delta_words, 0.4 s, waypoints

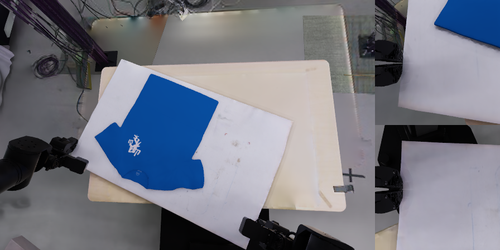R 148 865 -199, -21 98 1, 40 8 91, 0. L -589 862 112, -17 94 29, -46 18 -87, 0. Camera 881, -12 97 20, 99 12 0

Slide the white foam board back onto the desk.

R left 6 up 3 near 14 tipaway 1 cw 3 tipleft 3 L right 31 down 5 away 19 cw 4 tipright 1 open 1
